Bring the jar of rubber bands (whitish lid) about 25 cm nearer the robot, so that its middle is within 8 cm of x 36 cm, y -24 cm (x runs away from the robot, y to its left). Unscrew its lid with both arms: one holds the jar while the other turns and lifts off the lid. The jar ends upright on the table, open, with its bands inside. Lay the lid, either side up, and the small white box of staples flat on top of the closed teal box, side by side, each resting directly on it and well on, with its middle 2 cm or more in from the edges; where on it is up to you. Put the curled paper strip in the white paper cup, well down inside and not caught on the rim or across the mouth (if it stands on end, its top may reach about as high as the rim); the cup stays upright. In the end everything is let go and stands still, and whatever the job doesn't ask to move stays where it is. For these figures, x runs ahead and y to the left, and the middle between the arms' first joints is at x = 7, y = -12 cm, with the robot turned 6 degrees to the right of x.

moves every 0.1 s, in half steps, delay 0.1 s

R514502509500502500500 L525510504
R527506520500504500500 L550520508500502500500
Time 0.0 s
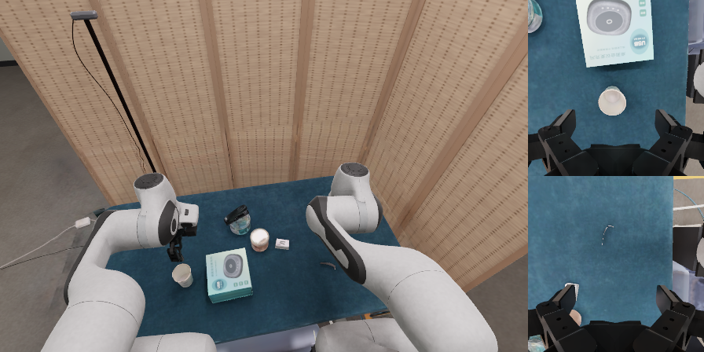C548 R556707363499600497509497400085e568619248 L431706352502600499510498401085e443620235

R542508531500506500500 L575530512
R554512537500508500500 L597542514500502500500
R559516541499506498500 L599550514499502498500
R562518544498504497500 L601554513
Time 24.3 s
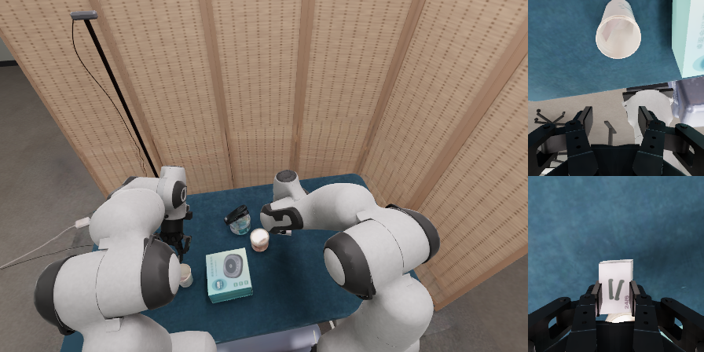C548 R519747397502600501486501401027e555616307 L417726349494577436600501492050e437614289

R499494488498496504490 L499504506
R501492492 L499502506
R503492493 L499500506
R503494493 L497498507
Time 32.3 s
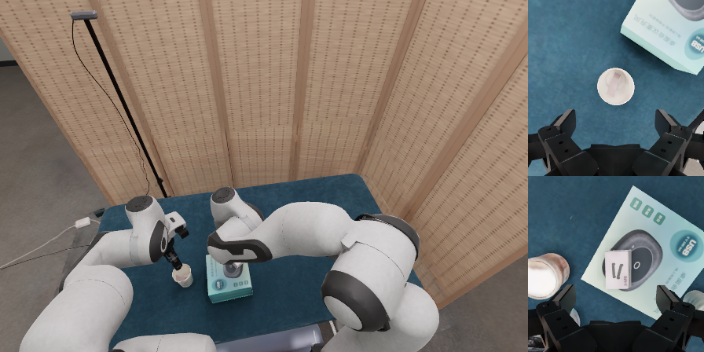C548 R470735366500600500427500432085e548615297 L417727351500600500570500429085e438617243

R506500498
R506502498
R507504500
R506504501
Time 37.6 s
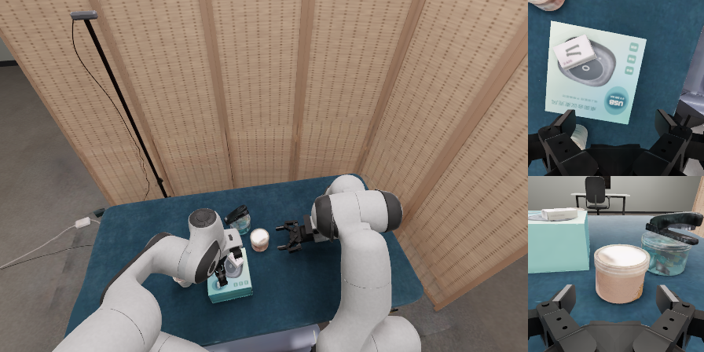C548 R511766395403526499498499600085e558642345 L461728342500600501539500408085e431622234

R487520489496522498500 L514498495
R488520494496522498500 L514498495
R489518491496518498500 L512498496
R489520491497518500500 L509498499
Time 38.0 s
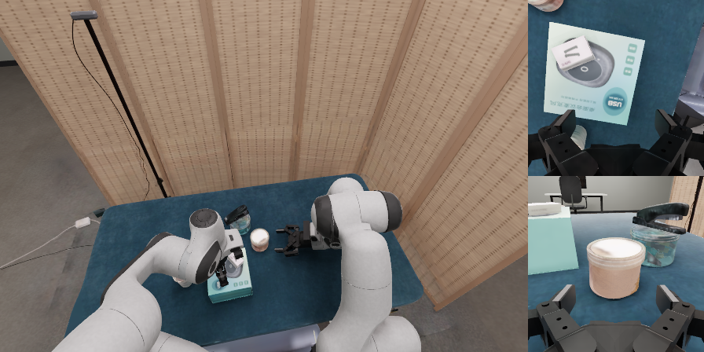C548 R510769395404526512512499599085e557641345 L462728341500600500539500408085e430622234

R487520492497518500500 L504498502
R489518491497516500500
R490514490497508500500 L498498504
R493508490 L498498504
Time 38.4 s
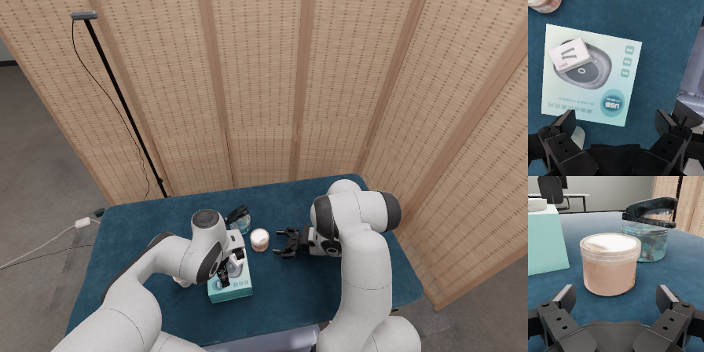C548 R509771395406525521522500598085e557641344 L463728341500600500538500408085e430622234

R494506495
R493504497
R493504497
R493504497
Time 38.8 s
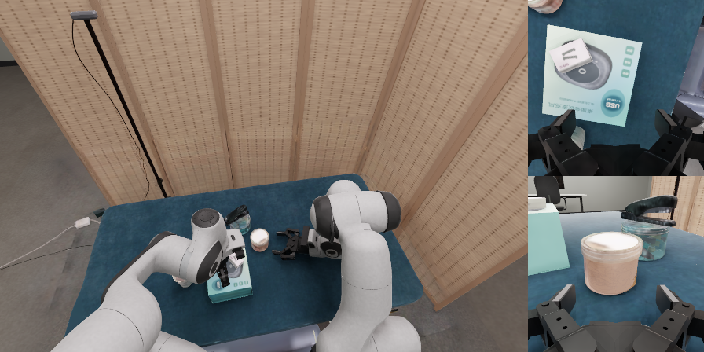C548 R509771394406525522522500597085e557641344 L463727341500600500538500408085e430622234

R495504496
R496504498
hold
hold
hold
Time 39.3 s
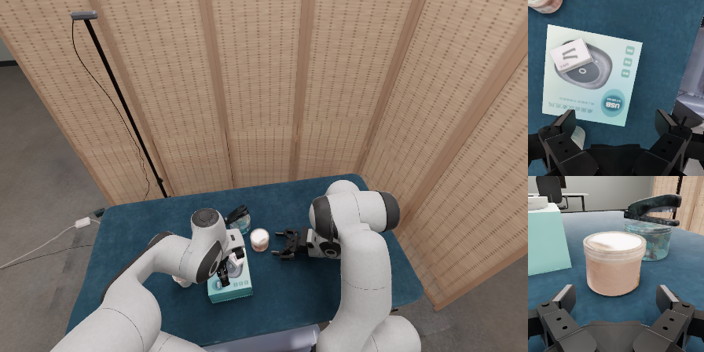C548 R508771394406526521521500598085e556641344 L463727341501600500539500408085e430622234

hold
hold
hold
hold
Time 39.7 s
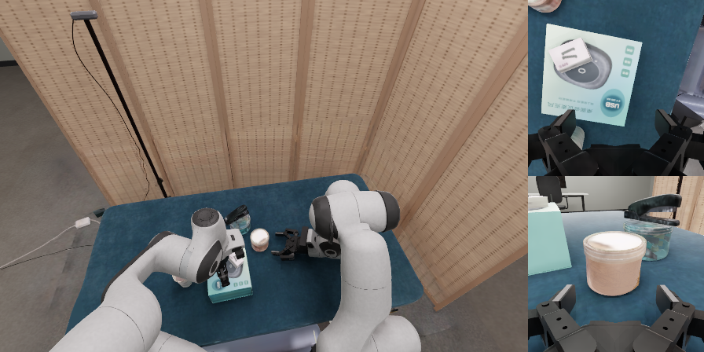C548 R508771394406526521521500598085e556641344 L463728341500600499539499408085e430621235

hold
hold
hold
hold
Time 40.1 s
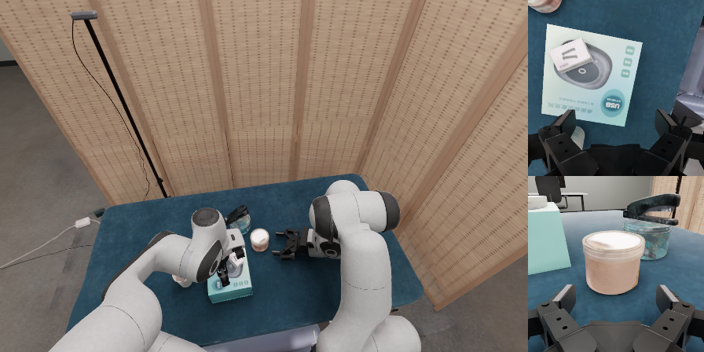C548 R508771394406526521522500598085e556641344 L463728341500600499539499408085e430621235

hold
R484504502500496500500
R468506503500492500500
R455510506500490500500
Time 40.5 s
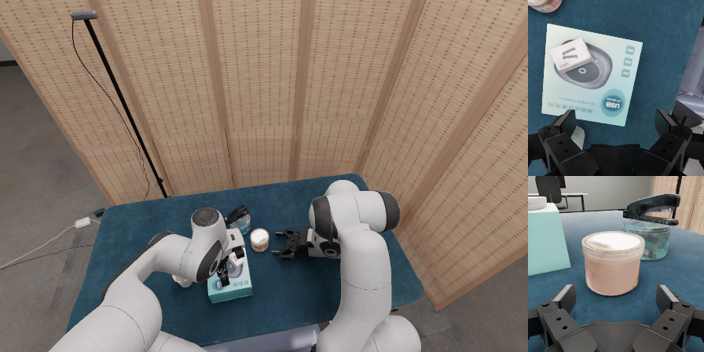C548 R507771394406526520521500598085e555641344 L463728341500600499539499408085e430621235

R447512506500490500500
R445516506500490500500
R446518507500490500500
R449520508500490500500
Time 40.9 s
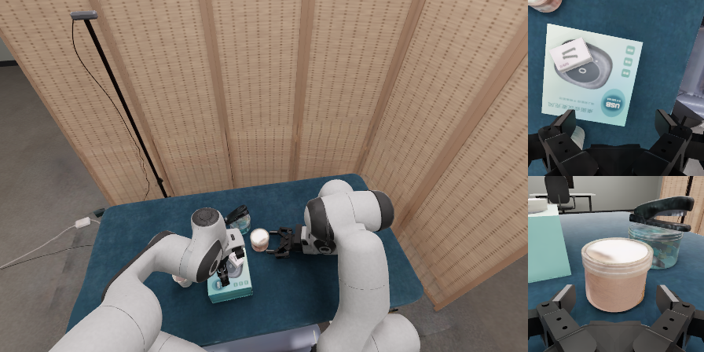C548 R500771395404526515515500599085e552642345 L463728341500600499539499408085e430621235

R450520509500492500500
R451518511499492498500
R453518510499492498500
R464514509
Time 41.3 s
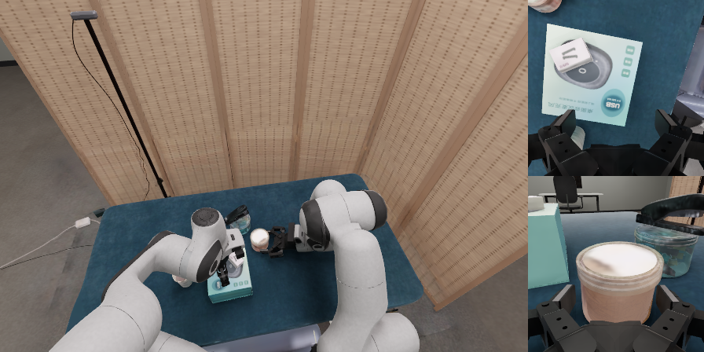C548 R493772396404526510511500599085e550644345 L463728341500600499539499408085e430621235

R479512505
R491512504
R498512501
R500510503
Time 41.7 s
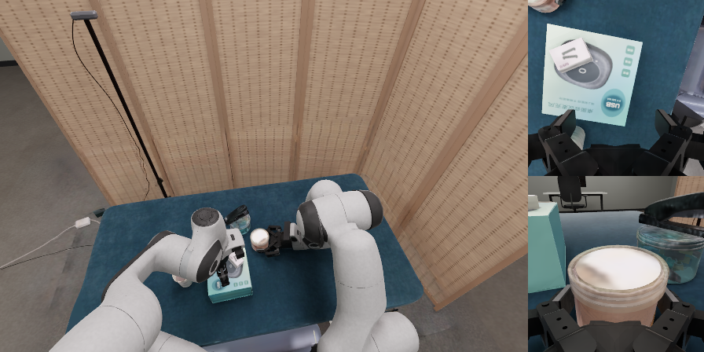C548 R490772396404526509509500600085e548645346 L463728341500600499539499408085e430621235

R500510503
R500508503
R500506503
R500502503501500502460
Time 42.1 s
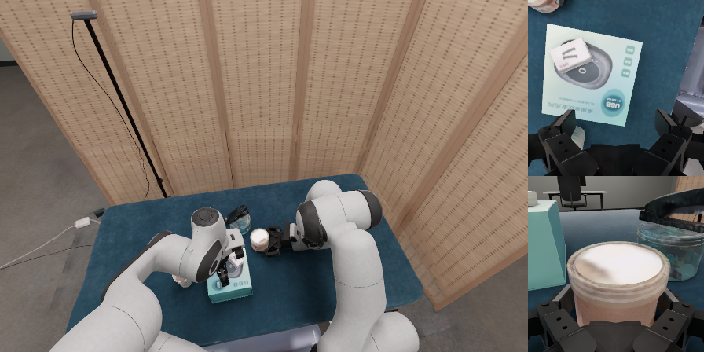C548 R490774396404527509509501600085e548645346 L463728341500600499539499408085e430621235

R501500502501500502460
R501498502501500502460
R500498500501500502460
R500498497501500502460
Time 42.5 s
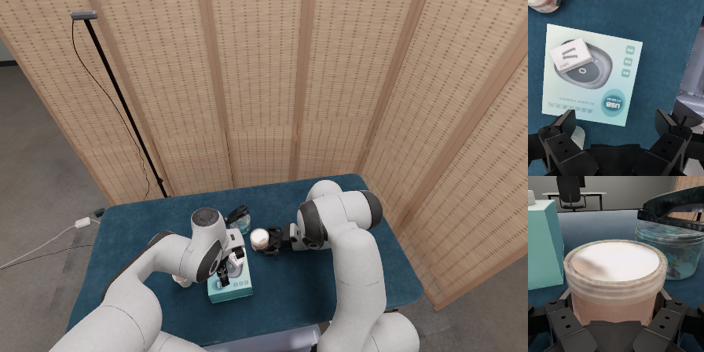C548 R490774397404526509510501600075e549646347 L463728341500600499539499408085e430621235

R500498497503500500460
hold
hold
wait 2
R500482497
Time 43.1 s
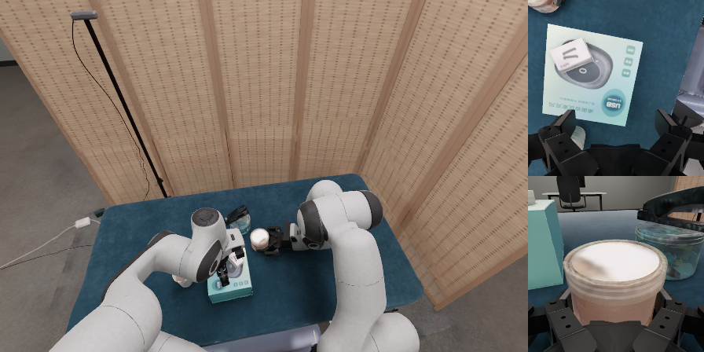C548 R490774397404526509509500600075e549646347 L463727341500600499539499408085e430621235

R500466497
R500448497
R500430497
R501434494e519448462
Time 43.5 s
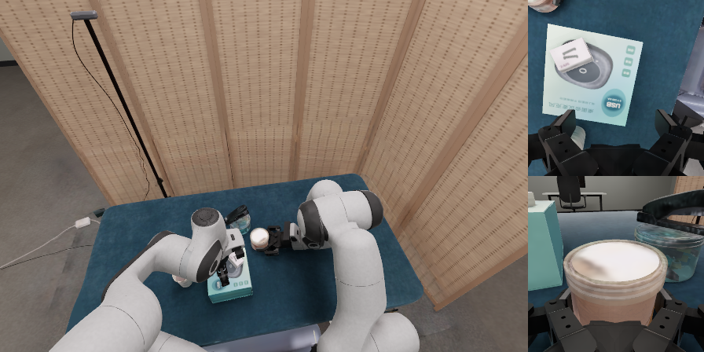C548 R490772398404526509509499600075e549645346 L463727341500600499538499408085e430621235

R502446489e518456467
R505462486494500499490
R505476484493498497490
R507484485492498496490
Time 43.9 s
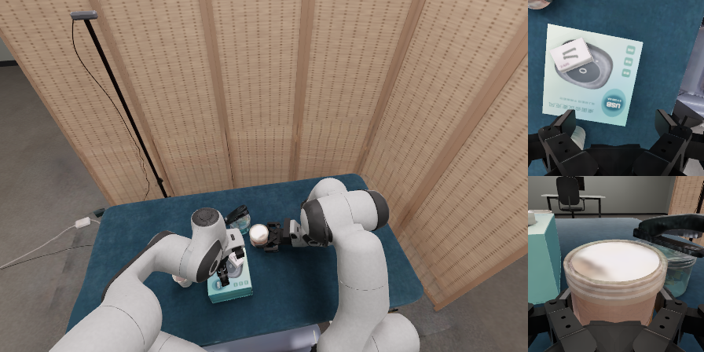C548 R489767398404524511510497599075e550641344 L463727341500600499538499408085e430621235

R505484484492498496490
R503484488493498497490
R503484490
R502488496
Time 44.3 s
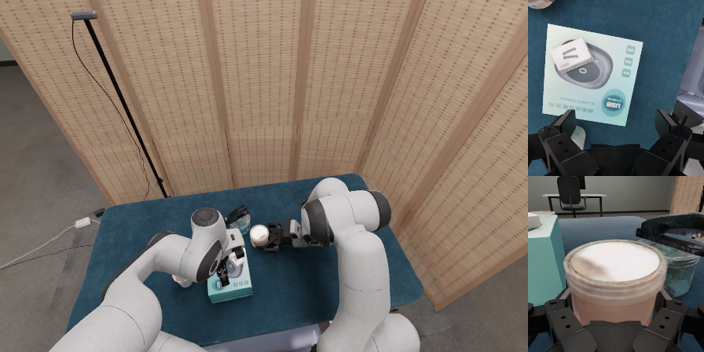C548 R490765397404526509509500600075e551640342 L463727341500600499538499408085e430621235

R502496499
hold
R500506500
R498506501
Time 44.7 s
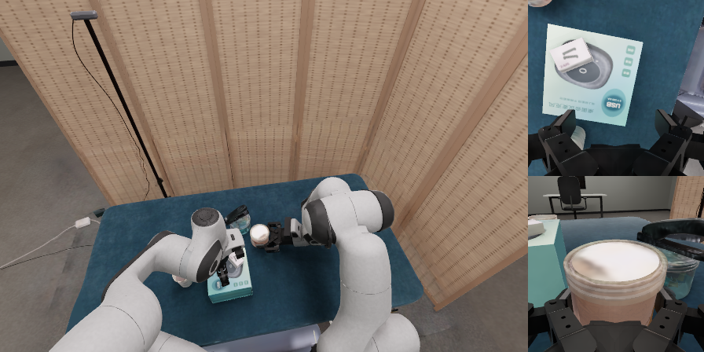C548 R490764396404526509509501600075e552639341 L463728341500600500538500408085e430621235

R498506501
R500506503
R500506503
R500506503
R500506503
R500506503
R515506484 L524508505
R531506465 L547518513
R546504444501496502490 L573528519
R558500431 L594540521
R560492429504496502490 L603542519493498497500
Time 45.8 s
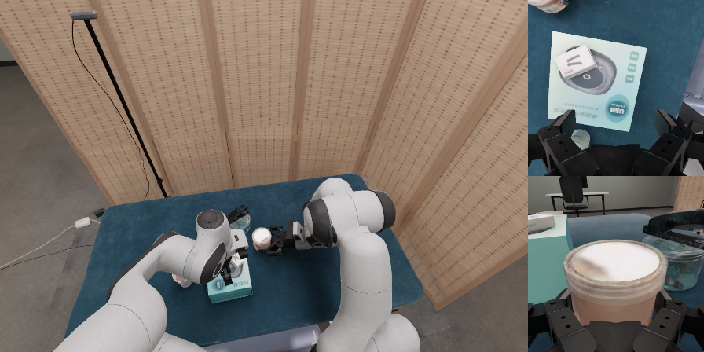C548 R495767390404527506507503600075e553639342 L467729343498600504537504407085e432620238

R562486428507498503490 L611544523490498497500
R562480425507498503490 L616542527489496495500
R561474421508498501490 L618542530489496495500
R547472442508498501490 L596532524489496495500
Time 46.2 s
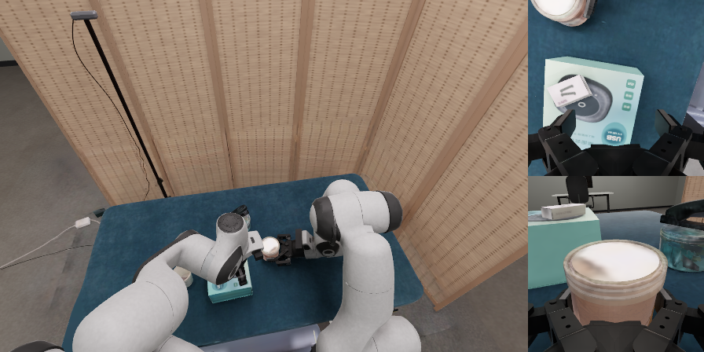C548 R504769380404527504505504600075e557638341 L479735346498600505537505407085e436615249

R545470443508498501490 L596534524489496495500
R545470443507498503490 L601534523491494494500
R552474435507498503490 L610538526491494494500
R540474449507500503490 L593532516491494494500
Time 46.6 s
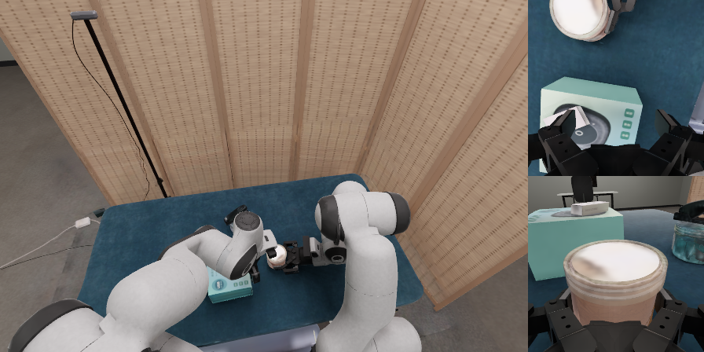C548 R510768372404527502503504600075e560636340 L490739350498600504537505407085e441613261

R539478452510500503490 L595540518491496494500
R538478453510500503490 L597544521491496494500
R536480454510498503490 L595546522492496496500
R535488460507500503490 L594556521492496496500
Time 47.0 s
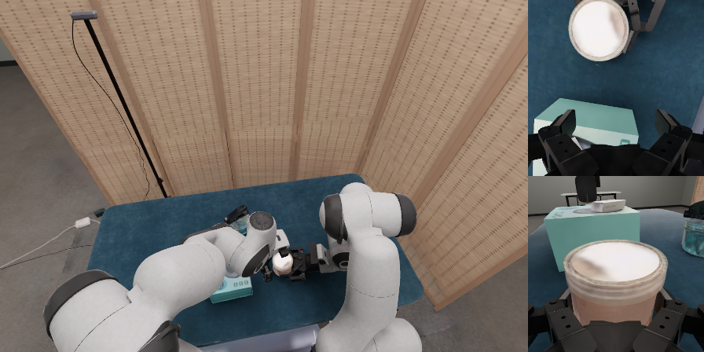C548 R516769365404527501502504600075e562635339 L500743352500600503537503407085e446612272

R531496465507500503490 L587566521492496499500
R523506474507500503490 L573574519493496500500
R516516481507500503490 L562578517493496500500
R509516489507502503490 L547562513494496499500
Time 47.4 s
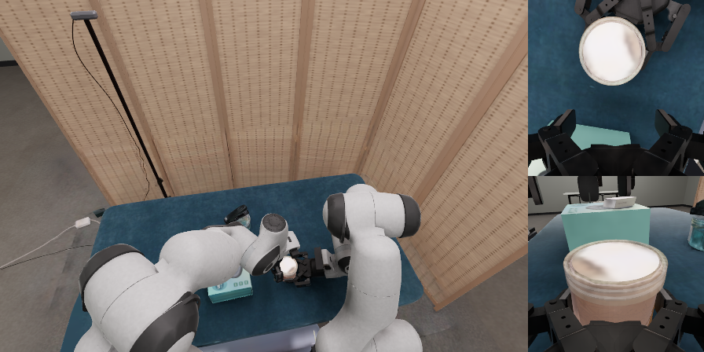C548 R519770361404527501502503600075e564636340 L508751354500600502537502407085e451613283

R506522491507500503490 L537556510494496499500
R505522496507502503490 L530550508494496499500
R504522502508502504490e508526524 L527544507
R505520506508502504490e508524521 L526538508
